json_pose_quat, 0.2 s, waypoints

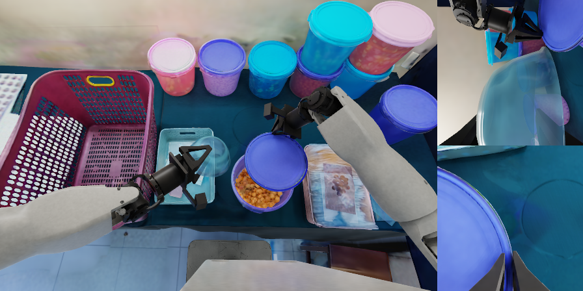R 522 -128 235, 6 42 -91, 99 -15 0, 7. L 376 97 378, 63 -75 -22, -14 17 -98, 48. Base. Head 0 66. Camera 166 61 896, 41 1 -91, 1 -100 0
{"right": {"position": [0.522, -0.128, 0.235], "rotation": [0.142, -0.739, -0.638, -0.163], "gripper": 0.007}, "left": {"position": [0.376, 0.097, 0.378], "rotation": [0.213, -0.268, 0.734, -0.587], "gripper": 0.048}, "base": [0.000, 0.000, 0.000], "head": [0.000, 1.155]}

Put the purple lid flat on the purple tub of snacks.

{"right": {"position": [0.501, -0.118, 0.234], "rotation": [0.146, -0.732, -0.646, -0.161], "gripper": 0.001}, "left": {"gripper": 0.042}}
